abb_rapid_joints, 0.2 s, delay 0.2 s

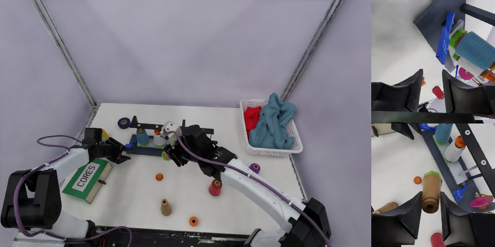R joints 45 84 71 -21 -10 -12, 290 10 223, 47 70 -54, 86 -50 10, 32. L joints 5 90 50 -17 24 -63, 360 235 79, 53 -37 -77, 68 -36 64, 37. Camera -73 -54 849, 63 3 -77, 5 -100 0
T_ROB_R: MoveAbsJ [45.2,83.8,71.3,-20.8,-9.6,-12.3], vmax, fine, tool0;
T_ROB_R: g_MoveTo 32.2;
T_ROB_L: MoveAbsJ [4.5,90.2,50.1,-16.9,24.3,-63.4], vmax, fine, tool0;
T_ROB_L: g_MoveTo 37.2;

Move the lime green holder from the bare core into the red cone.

T_ROB_R: MoveAbsJ [38.5,78.5,61.8,-5.8,-26.8,7.1], vmax, fine, tool0;
T_ROB_R: g_MoveTo 0.0;
T_ROB_L: MoveAbsJ [5.3,78.4,41.1,-2.9,44.7,-61.8], vmax, fine, tool0;
T_ROB_L: g_MoveTo 90.4;
